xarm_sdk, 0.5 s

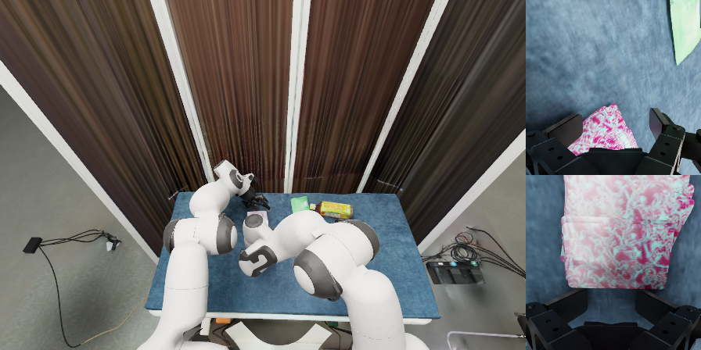R 429 97 -3, -3 0 -100, 1 -100 0, 54. L 686 81 24, -22 -59 -77, -28 -72 63, 70. Camera -62 28 1162, 65 4 -76, 4 -100 -2
right.set_servo_cartesian([429.4, 96.6, -3.4, 179.9, 1.9, 0.6])
right.set_gripper_position(537)
left.set_servo_cartesian([685.5, 80.7, 24.3, 140.6, -0.2, -20.8])
left.set_gripper_position(700)

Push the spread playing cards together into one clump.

right.set_servo_cartesian([453.6, 95.6, -5.3, 180.7, 3.9, 1.4])
right.set_gripper_position(538)
left.set_servo_cartesian([685.6, 80.9, 24.1, 140.7, -0.1, -20.8])
